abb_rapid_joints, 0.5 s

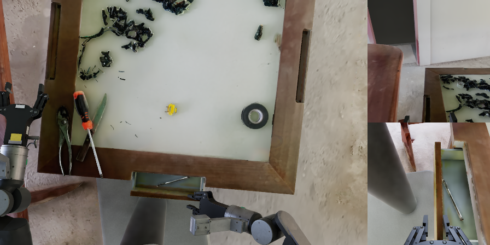R joints -63 49 6 -121 -4 -4 42, 115 -162 9, 13 68 -72, 98 -18 1, 24. L joints 21 9 0 -120 -7 23 -6, 472 216 188, 96 -14 -25, -14 -99 0, 70. Camera 379 -132 965, -3 -3 -100, -9 -100 3
T_ROB_R: MoveAbsJ [-62.7,49.4,6.3,-120.7,-3.8,-4.5,42.0], vmax, fine, tool0;
T_ROB_R: g_MoveTo 24.3;
T_ROB_L: MoveAbsJ [20.8,9.1,-0.2,-120.3,-7.1,23.1,-5.7], vmax, fine, tool0;
T_ROB_L: g_MoveTo 70.4;

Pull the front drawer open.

T_ROB_R: MoveAbsJ [-69.2,47.7,7.1,-121.8,-6.7,-7.9,39.0], vmax, fine, tool0;
